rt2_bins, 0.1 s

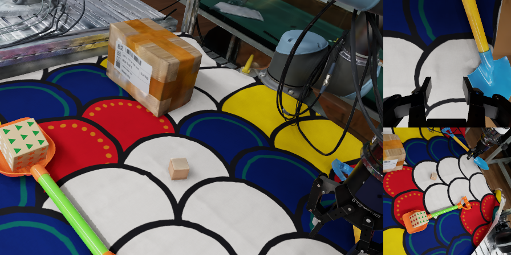R 426 327 66, 0 1 -100, -5 100 1, 53. Camera 831 293 455, -65 -44 -61, -68 71 21

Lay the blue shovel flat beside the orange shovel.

0 114 134 127 128 128 143 101
